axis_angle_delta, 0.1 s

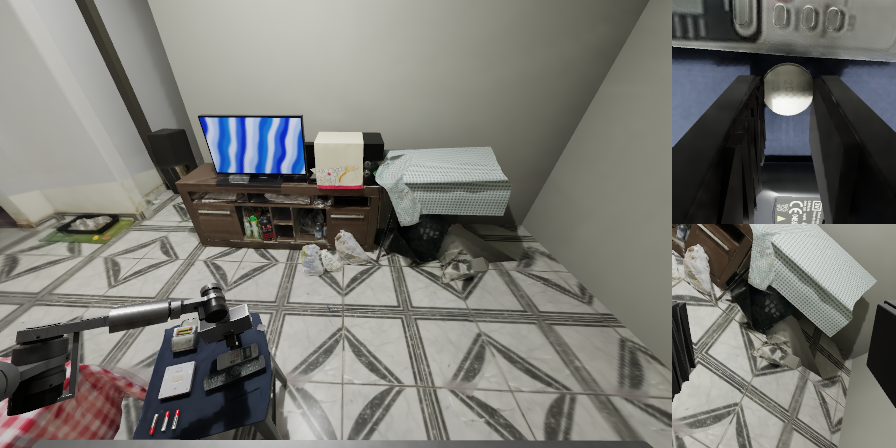R 350 -515 763, 88 1 -47, 31 -77 57, 72. L 494 363 21, 6 6 -100, -42 91 3, 18. Base. Camera 80 1 822, 81 1 -58, 0 -100 -1

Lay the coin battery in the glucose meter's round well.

right position: 0.0 0.0 0.0; rotation: -0.23 -0.02 0.97 0.1
left position: 0.0 0.0 0.7; gripper: 1.5
base: 0.0 0.0 0.0
